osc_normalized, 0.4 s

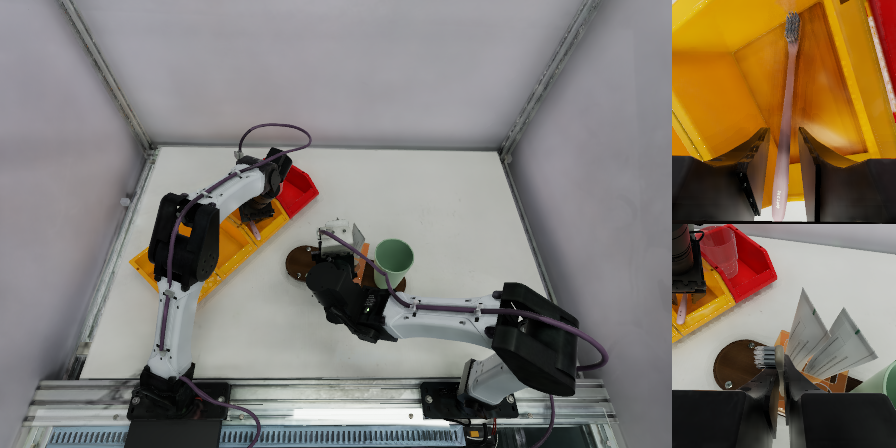R 286 -11 164, 97 9 -21, 11 -99 7, 5. L 446 210 37, 32 44 -84, 41 -86 -30, 27. Camera -115 3 862, 55 -3 -83, -1 -100 3

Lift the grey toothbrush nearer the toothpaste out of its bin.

[-0.004, 0.000, 0.002, 0.000, 0.000, 0.000, 0.99, 0.001, 0.001, 0.004, 0.000, 0.000, 0.000, 0.43]
